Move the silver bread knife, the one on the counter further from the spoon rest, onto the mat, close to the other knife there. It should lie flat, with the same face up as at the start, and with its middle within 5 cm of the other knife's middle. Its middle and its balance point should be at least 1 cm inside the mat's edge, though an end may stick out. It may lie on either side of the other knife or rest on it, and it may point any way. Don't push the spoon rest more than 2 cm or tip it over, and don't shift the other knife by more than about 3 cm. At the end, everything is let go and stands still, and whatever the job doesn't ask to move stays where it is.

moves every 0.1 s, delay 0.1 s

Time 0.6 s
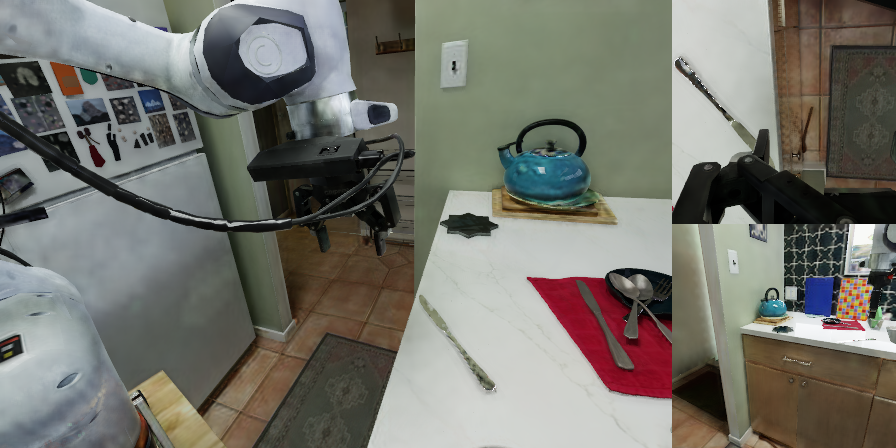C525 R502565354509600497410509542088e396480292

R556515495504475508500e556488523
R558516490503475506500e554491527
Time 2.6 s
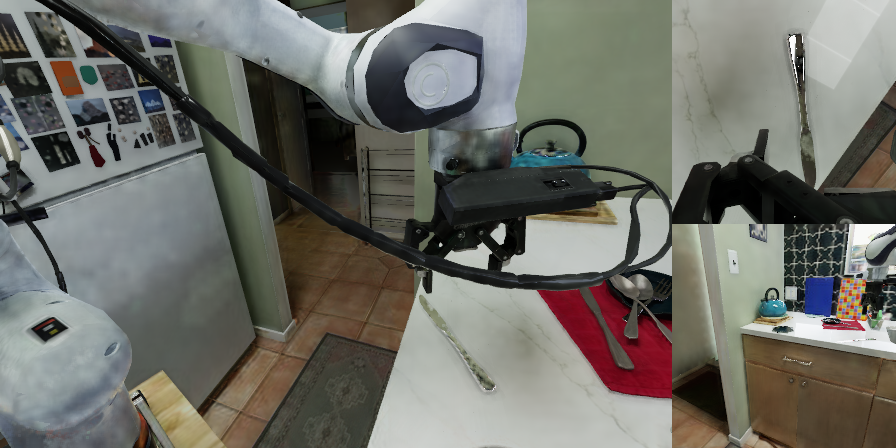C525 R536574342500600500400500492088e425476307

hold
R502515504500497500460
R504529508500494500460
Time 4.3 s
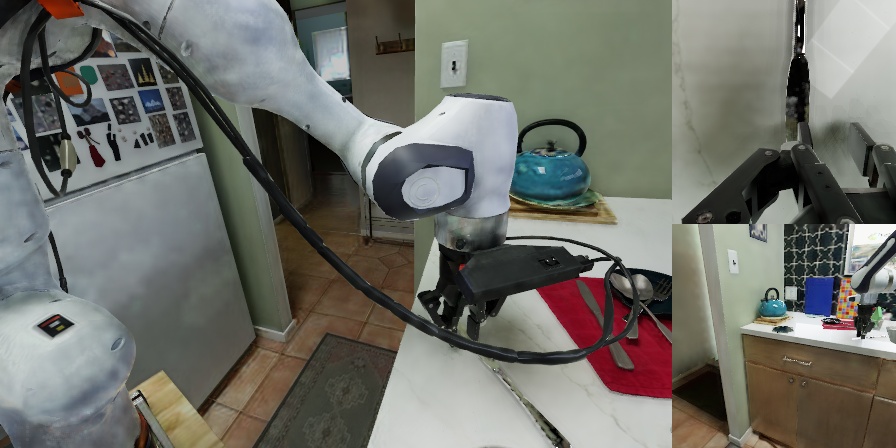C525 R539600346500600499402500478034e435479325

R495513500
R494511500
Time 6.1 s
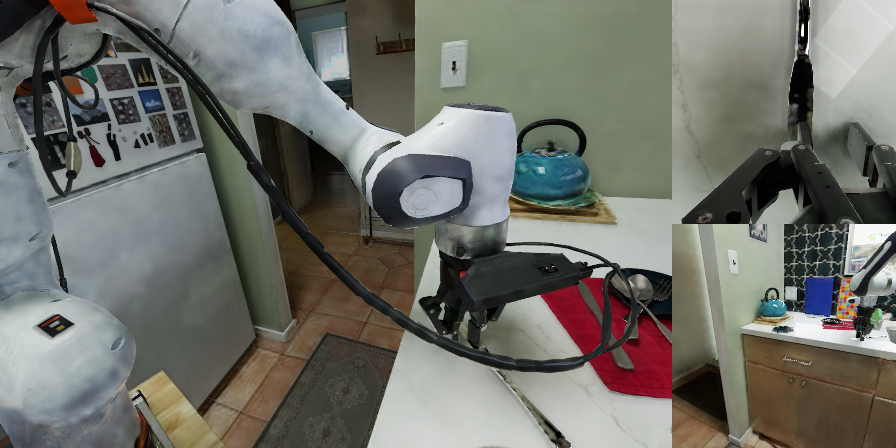C525 R540601346501600500402501478034e436479327

R517470460
R512475466
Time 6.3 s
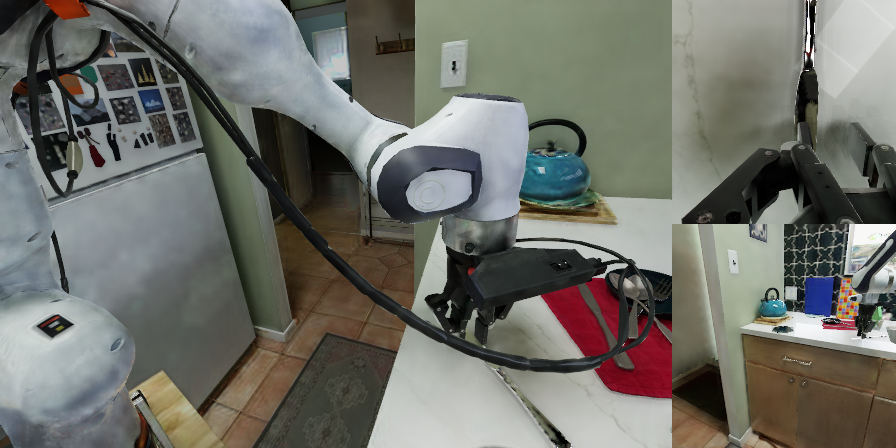C525 R543599343502600501402502478034e436479326

R513484466
R513491468
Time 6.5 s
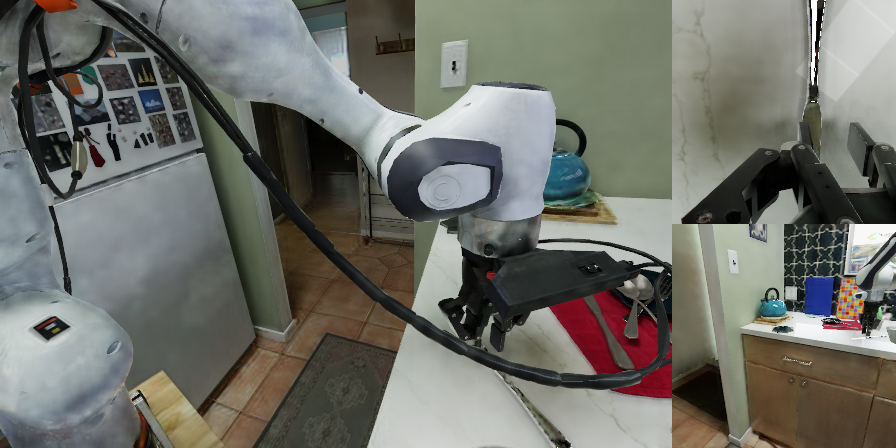C525 R545596337502600501402502478034e436479325

R514496468
R514498470499500503500
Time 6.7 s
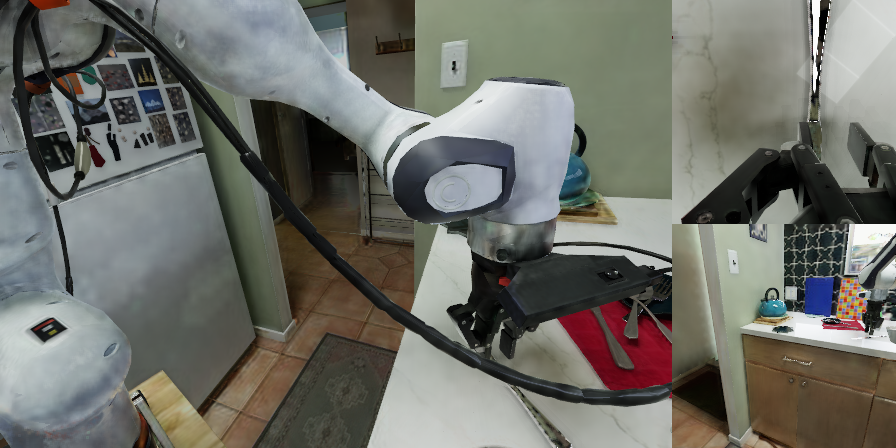C525 R547596332502600501403502478034e437479324

R511504479498500503500
R507508489498500503500
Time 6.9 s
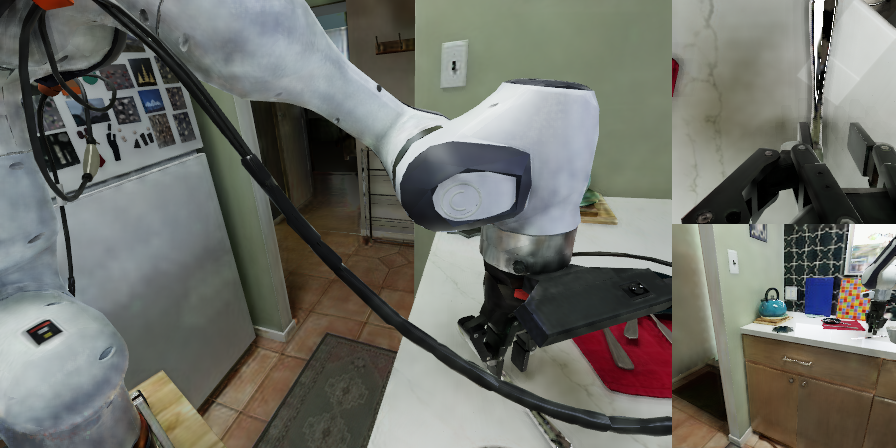C525 R548596328502600501402502478034e438480326

R505510496498499503500
R504509499
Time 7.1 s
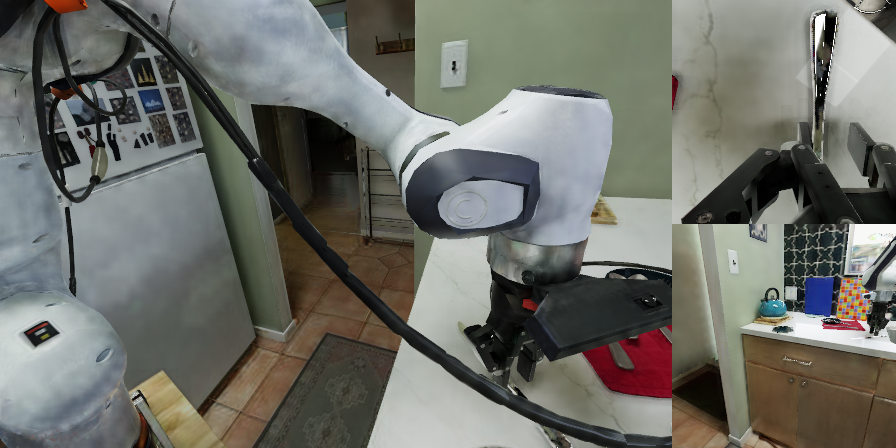C525 R549598326501600501402501478034e440481327

R505507499
R506505500
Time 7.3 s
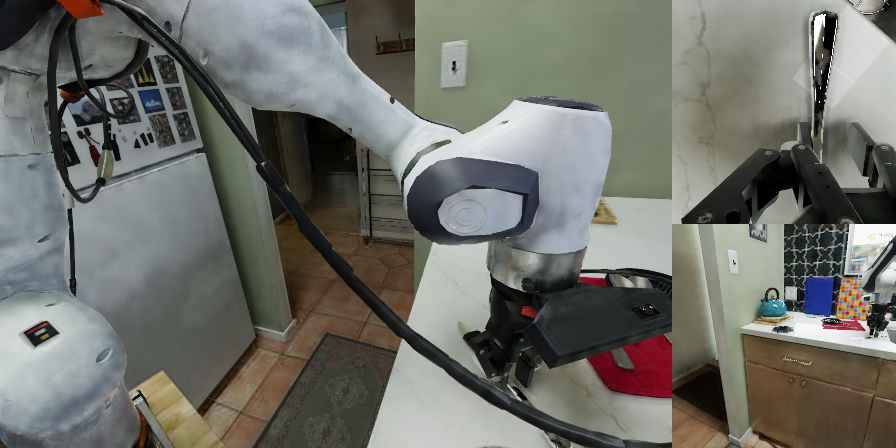C525 R548600326500600500403500478034e441481329

R507505500
R507505500
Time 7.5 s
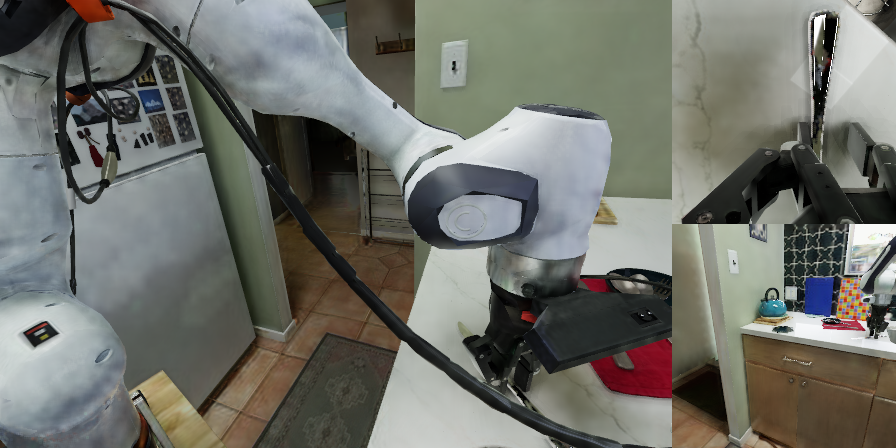C525 R548602325499600500403499477034e442482330

R507504501
R506503501
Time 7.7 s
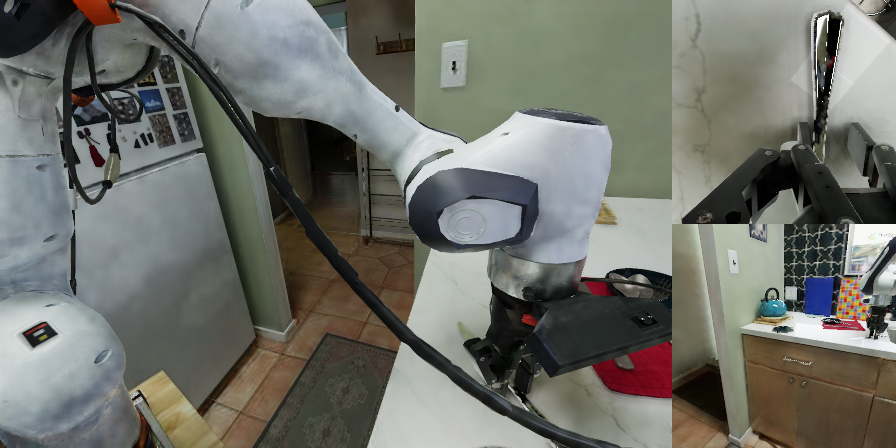C525 R549603325499600500403499477034e442482331

R505503501
R504503500
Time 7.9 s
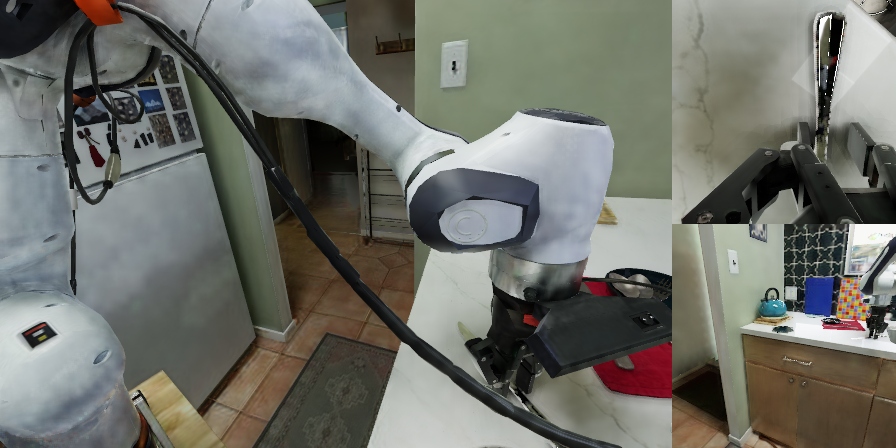C525 R549603325500600500403500477034e442482331

R504503500
R504503500
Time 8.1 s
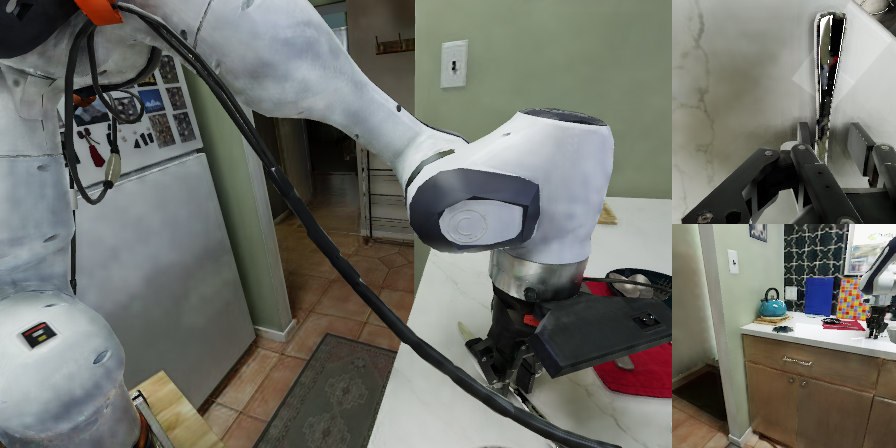C525 R549603325500600501403500477034e442482331

R503503500
R502503500
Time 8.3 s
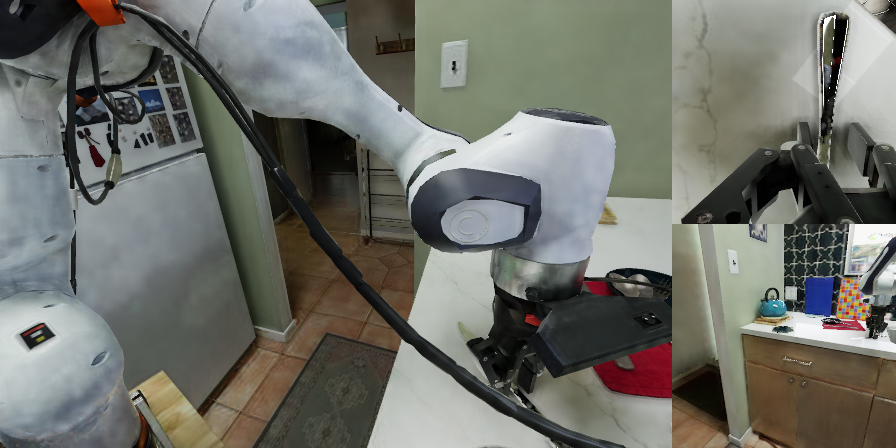C525 R550603325500600500403500477034e443483331

R500500500500500500500
hold
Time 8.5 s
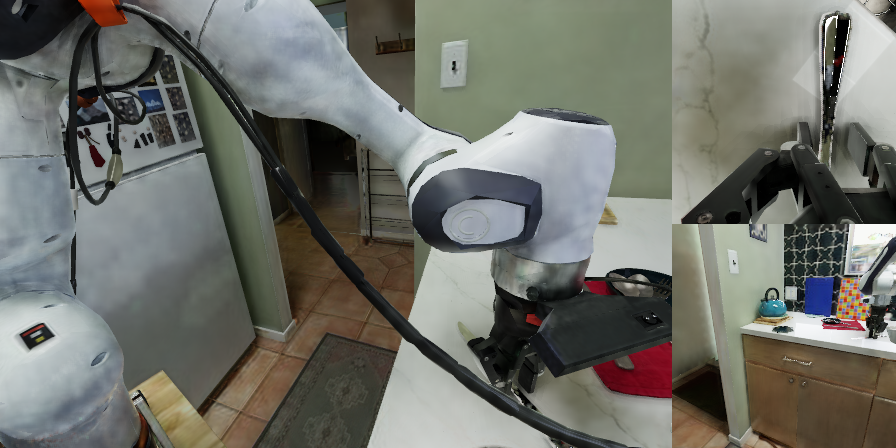C525 R550603325500600500403500477034e443483331

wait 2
R500500500500500500466
R500500500500500500466
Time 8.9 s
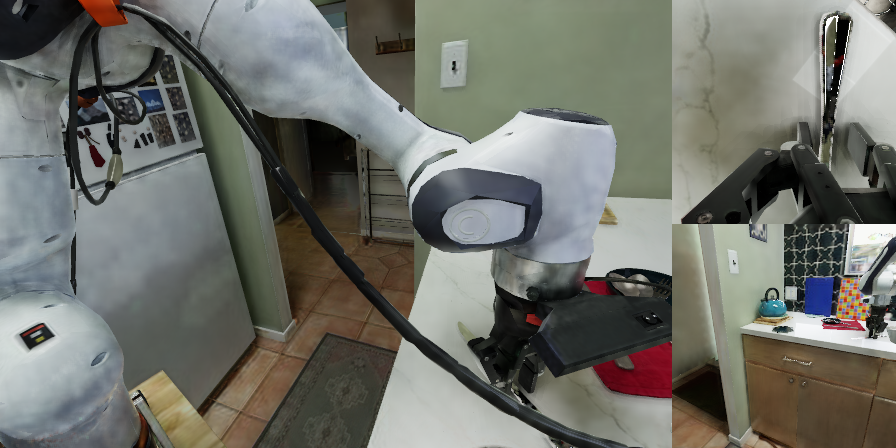C525 R550603325500600500403500477032e443483331

R499500500500500500470
R498498500500500500480
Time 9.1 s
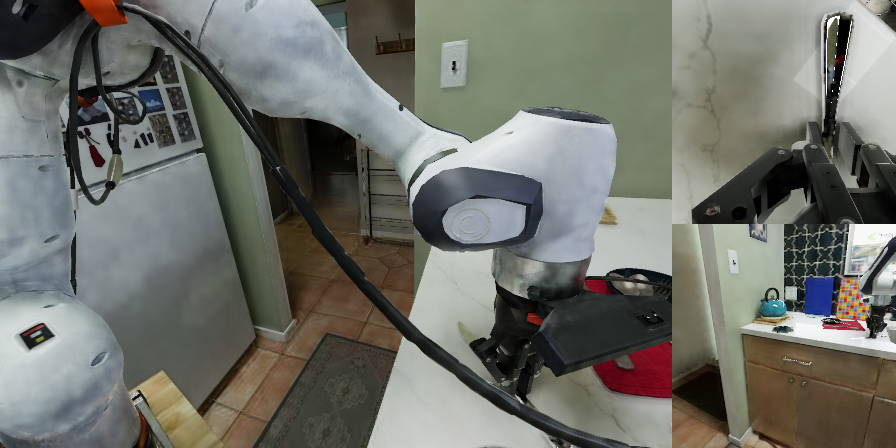C525 R550602326500600500403500477016e443483331

R497497500500500500488
R497497500500500500488
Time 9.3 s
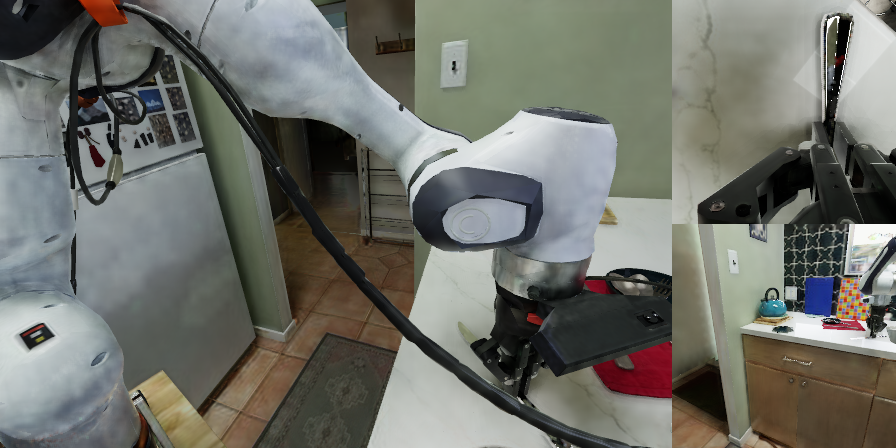C525 R550602325500600500403500477012e443483331

R497497500500500500488
R497497500
R497497500
R497497500
R497497500
R497497500
R497497500
R498497500
R498497500
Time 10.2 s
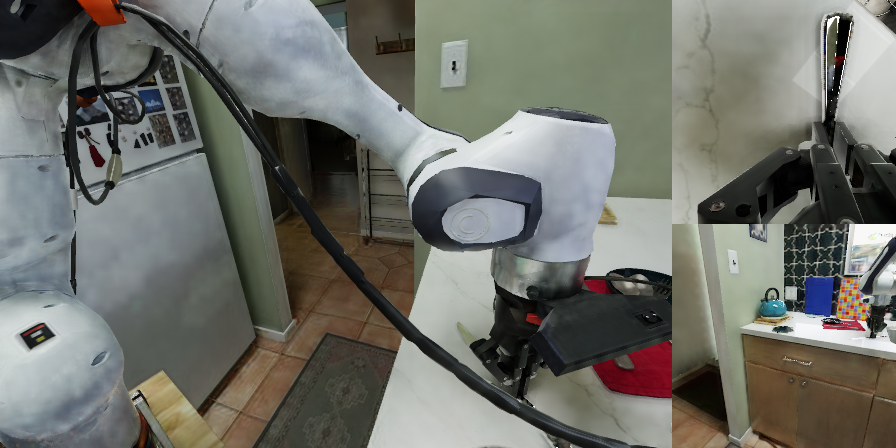C525 R550602325500600500403500477012e443482331

R502488502
R505479504500503500490
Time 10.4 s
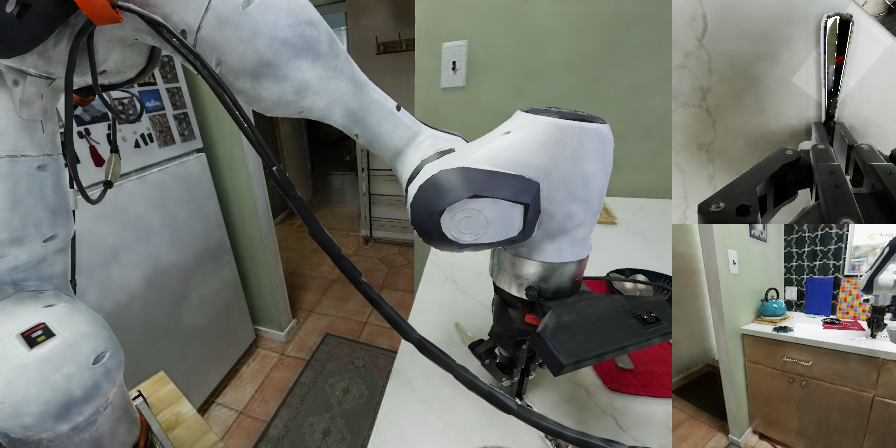C525 R549602325500600500403500477012e442482331

R517475512501507500490
R527474520501511501490
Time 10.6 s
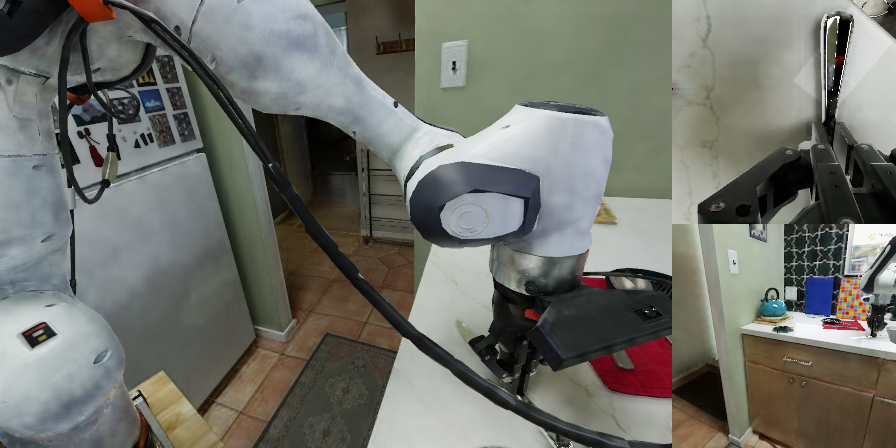C525 R550600326501600500402501478012e441482330

R536475524500514502490
R530484521500511502490
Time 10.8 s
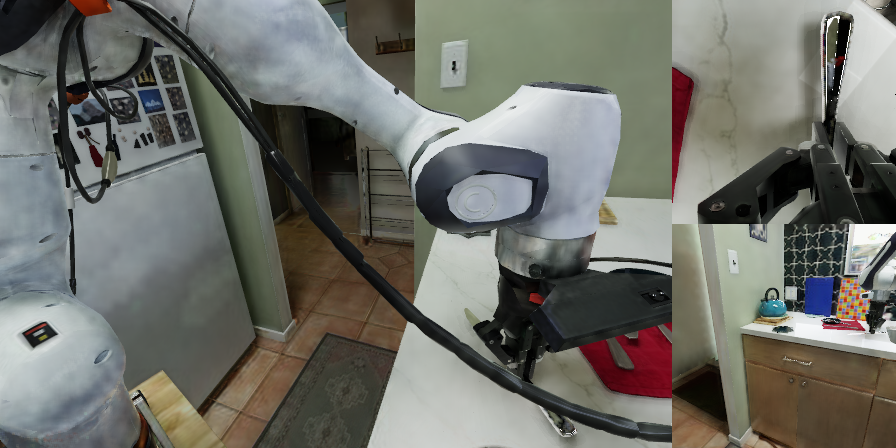C525 R553596328502600501401502483012e441482330

R535492523499511502490
R538499525499513503490
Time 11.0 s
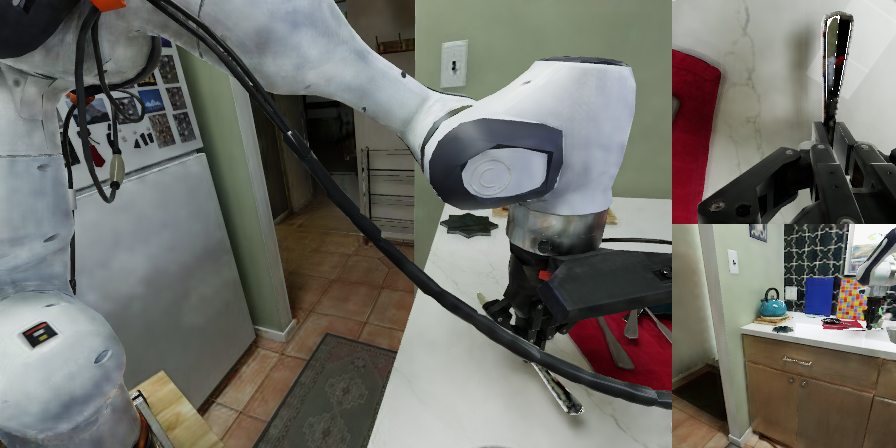C525 R557592331502600502401503489012e443483332

R544500529499515503490
R539502524498513503490
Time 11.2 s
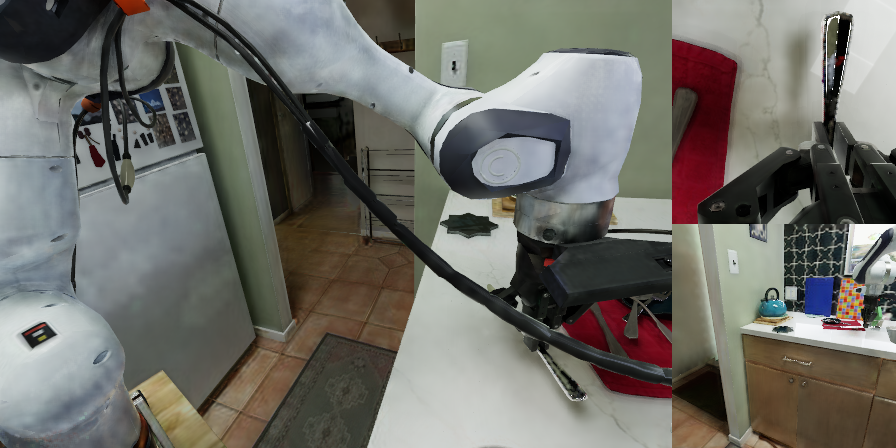C525 R561591334503600502400503495012e445485335

R541506525498513503490
R542509527499514504490
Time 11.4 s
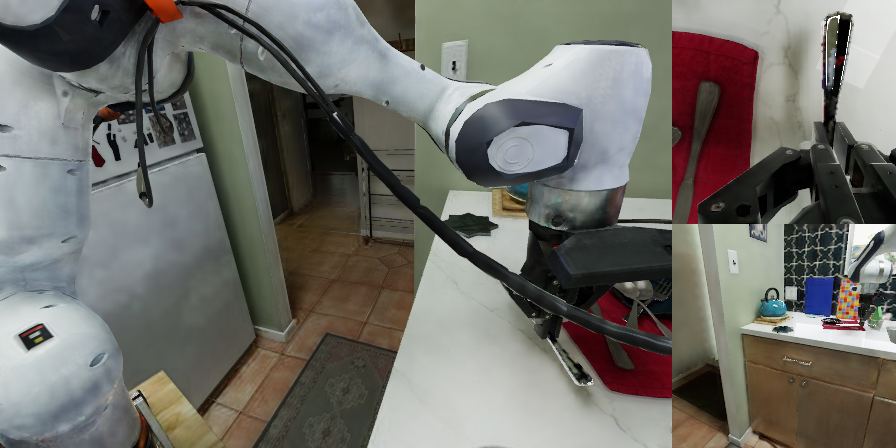C525 R566590337503600501400503502012e449488339

R546510530500515504490
R539511525500512504490
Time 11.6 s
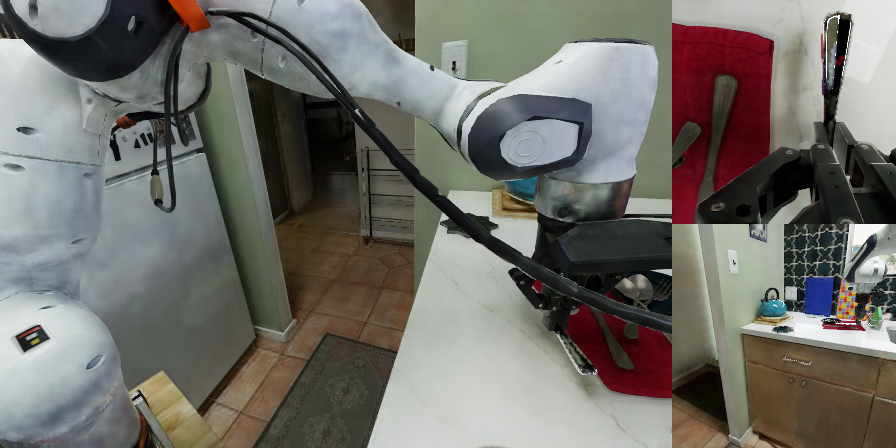C525 R570589341503600500400503510012e452491343

R540515526500512503490
R538518526500512503490
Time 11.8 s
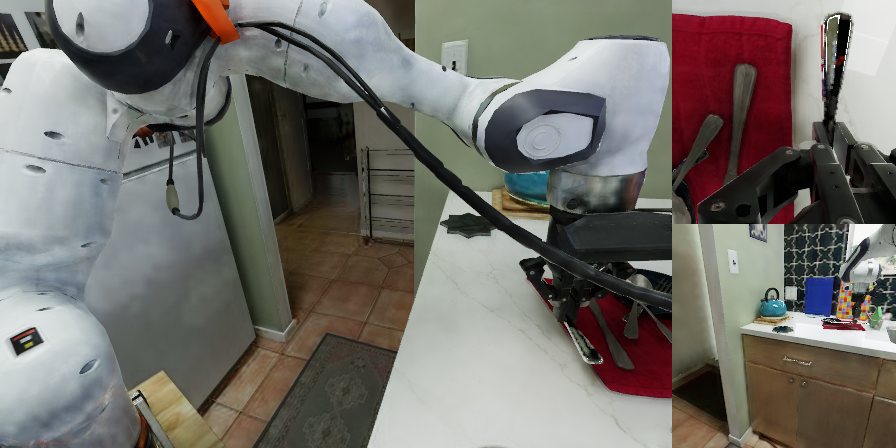C525 R576589344503600500401503516012e456495345

R537519527501512503490
R534519525501510504490
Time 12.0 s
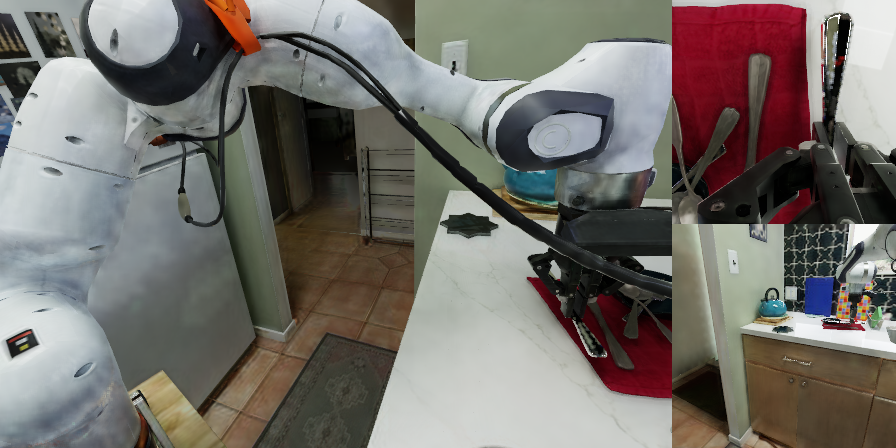C525 R580590346503600499403503523012e460499348

R527518522501508504490
R520521516501505504490
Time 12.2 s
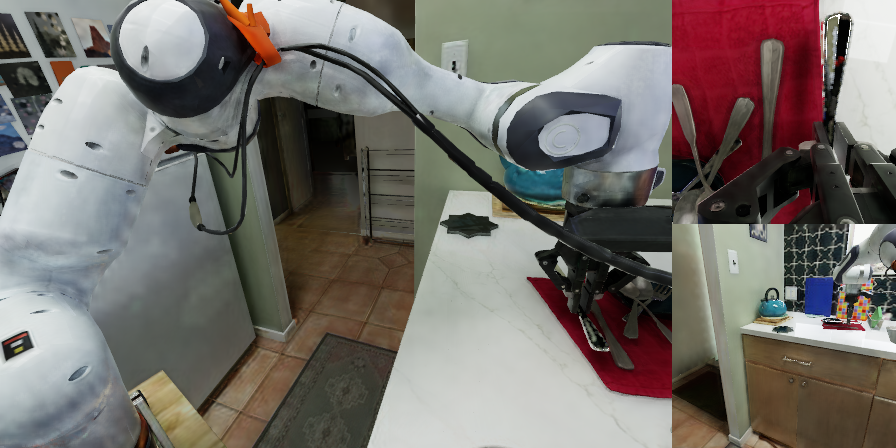C525 R584591349503600499404503528012e463502349

R513524513502502504490
R508525511502501504490
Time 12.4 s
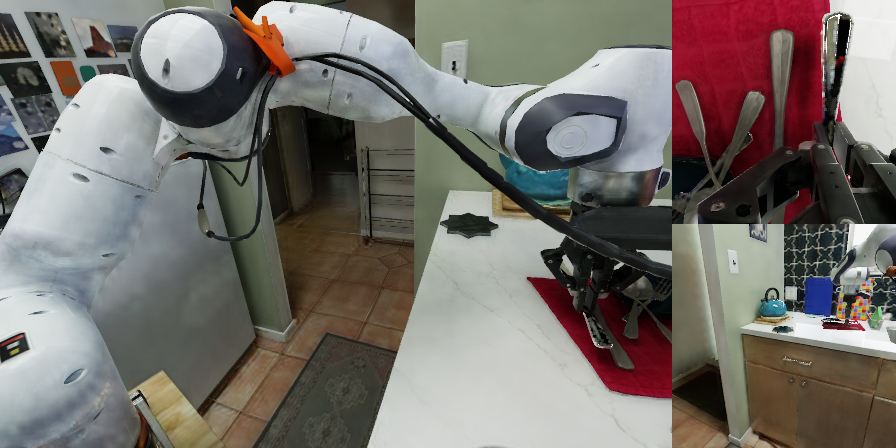C525 R587592350503600498405503530012e466505350

R505525510502500504490
R504522510503500504490
